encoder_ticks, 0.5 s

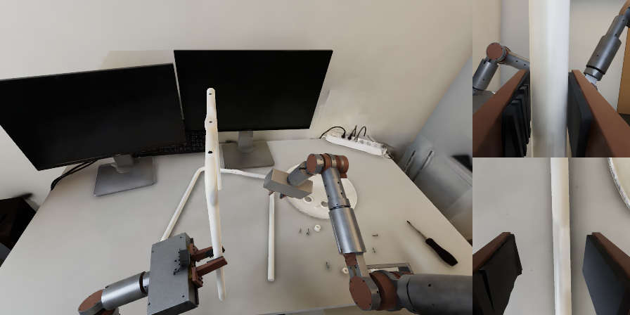R joints -64 99 99 -85 -2 86 17, 708 -166 84, 38 19 -91, -15 -95 -27, 38. L joints -68 -83 135 -115 63 -24 -61, 367 29 291, 23 -93 29, -97 -22 6, 19. Torso joints 567. Base. Head 0 42. Camera 152 -2 761, 75 -1 -67, 0 -100 1
1319,3177,3178,1082,2031,3024,2242,38,1270,1103,3581,742,2765,1769,1356,19,567,0,0,2048,2048,2525

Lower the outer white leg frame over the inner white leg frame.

1435,3149,3012,1267,1952,3054,2355,38,1270,1103,3581,742,2765,1769,1356,0,567,0,0,2049,2048,2524
